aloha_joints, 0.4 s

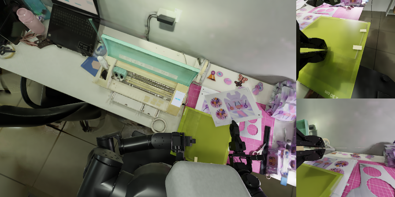R joints 11 -62 41 -101 -141 -16 35, 431 -299 106, 94 32 -16, -14 -8 -99, 1. L joints -7 21 -57 -106 -77 -10 -55, 247 -130 17, 19 -54 -82, -26 78 -57, 1. Camera 167 146 1051, 22 8 -97, 36 -93 0
[-0.120, 0.372, -1.001, -1.848, -1.351, -0.178, -0.958, 0.01, 0.184, -1.082, 0.708, -1.769, -2.455, -0.284, 0.607, 0.02]

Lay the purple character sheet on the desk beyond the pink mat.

[-0.092, 0.557, -0.898, -2.017, -1.234, -0.229, -0.848, 0.46, -0.053, -0.457, 0.753, -1.619, -2.221, -0.812, 0.354, 0.00]
